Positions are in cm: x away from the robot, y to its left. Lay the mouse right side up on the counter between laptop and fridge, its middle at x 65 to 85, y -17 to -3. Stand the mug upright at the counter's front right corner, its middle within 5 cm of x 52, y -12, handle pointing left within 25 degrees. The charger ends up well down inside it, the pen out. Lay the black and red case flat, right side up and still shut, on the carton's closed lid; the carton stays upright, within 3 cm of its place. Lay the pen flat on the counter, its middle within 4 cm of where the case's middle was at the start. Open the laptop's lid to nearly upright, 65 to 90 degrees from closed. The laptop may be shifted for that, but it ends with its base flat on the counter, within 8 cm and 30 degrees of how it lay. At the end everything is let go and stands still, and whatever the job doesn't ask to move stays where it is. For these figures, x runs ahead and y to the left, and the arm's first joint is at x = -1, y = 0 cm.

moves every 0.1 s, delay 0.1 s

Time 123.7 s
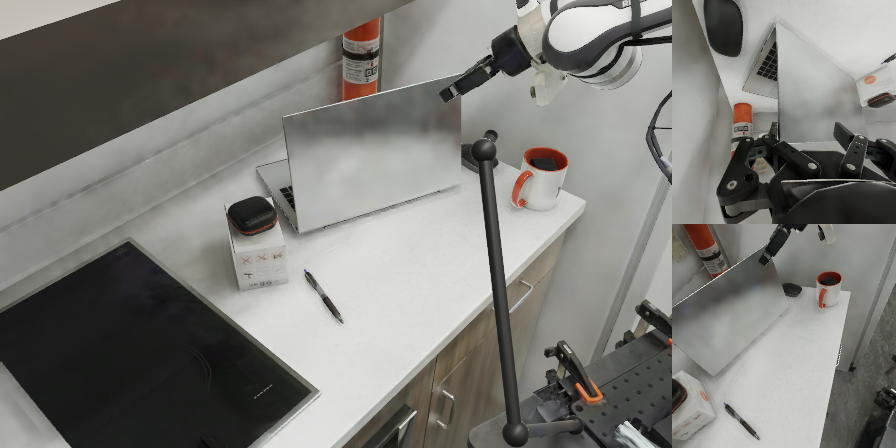C541 R548652515432568526451483414083e665567422

R499490498502497500500
R498488499502497500500
R497487500502498501500
R497486501502498501500
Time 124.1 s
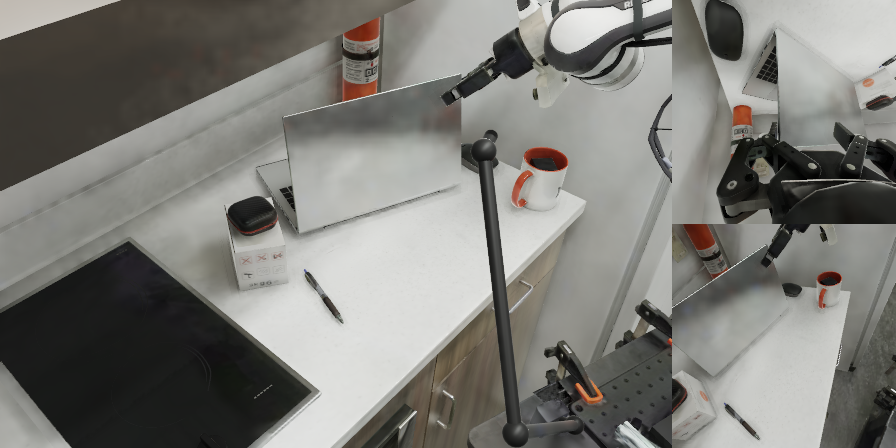C541 R548653514432569525452483414083e665567422

R497486501502498501500
R496486501
R496487502
R495490502
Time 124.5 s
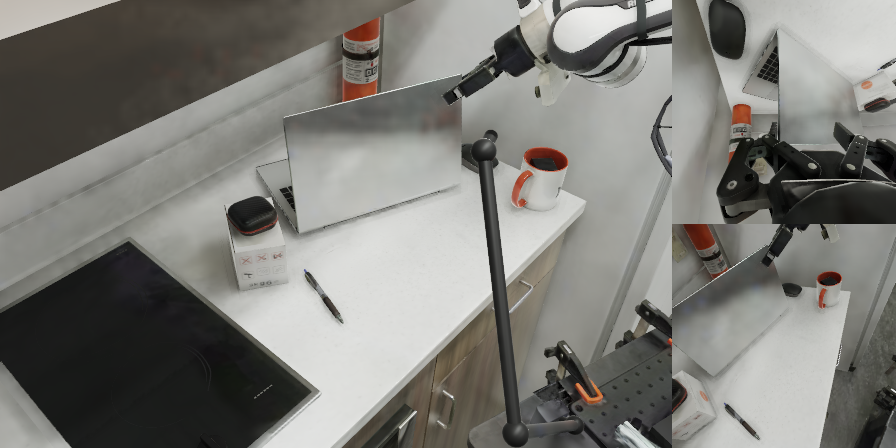C541 R549651514432570524453485413083e666567421

R495494502
R495497502
R496498502
R496498502
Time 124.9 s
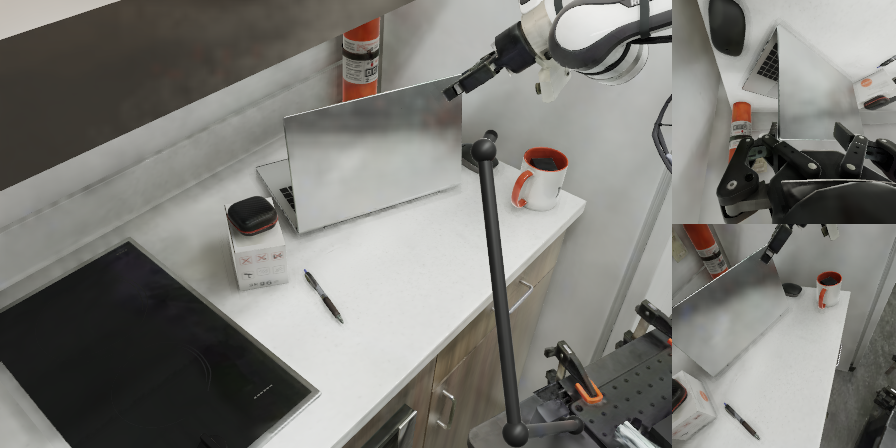C541 R549650514432569525453485413083e667567421

R496498502
R496499501
R497499501
R497500501
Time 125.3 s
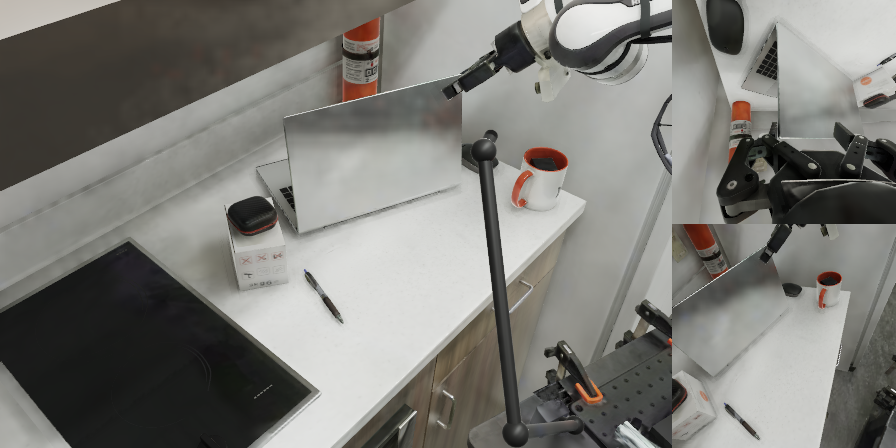C541 R548649514431568525453484413083e667568421

R497500501
R498500501
R498501500
hold
hold
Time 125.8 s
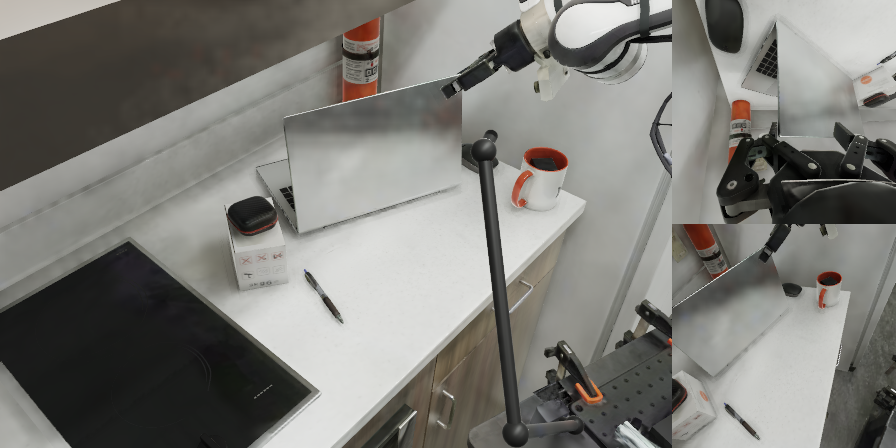C541 R548649514431568525454484413083e668568421

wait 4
R507498503
R515495506
R524486502
R533477498
R542471494
R548471490
R540483490
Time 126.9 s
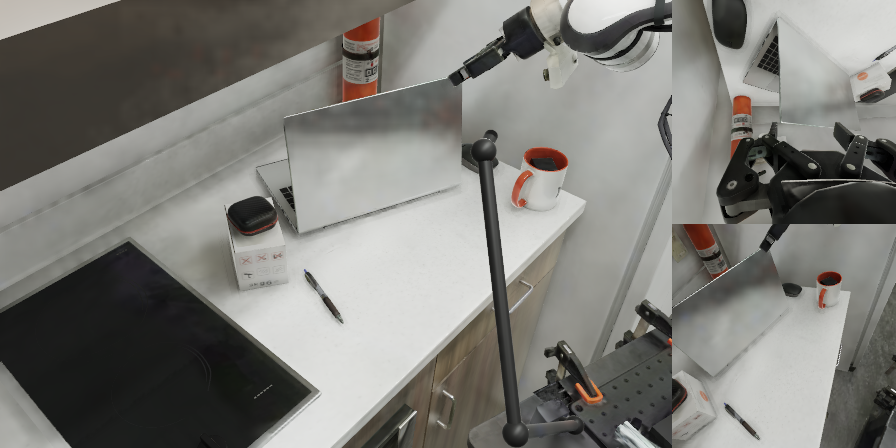C541 R552641514430567525454484413083e671567418

R530494491
R519502493
R513506495
R512505497
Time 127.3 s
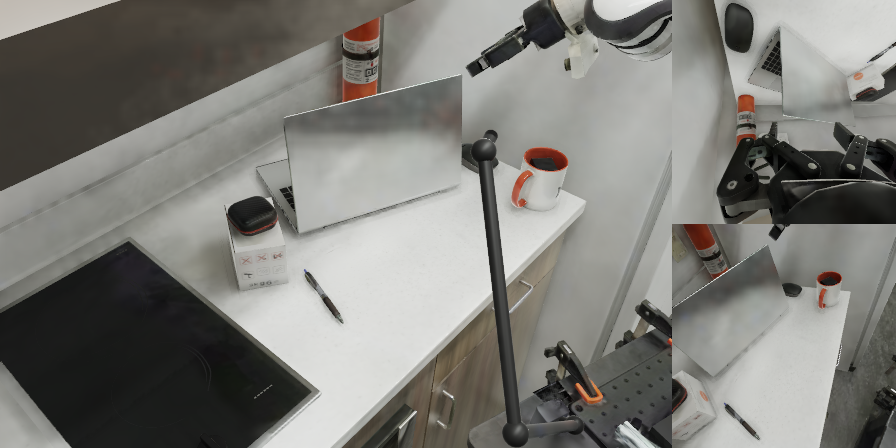C541 R557637512430567525454484413083e676566412

R513504498
R513504499
R511503499
R507501499
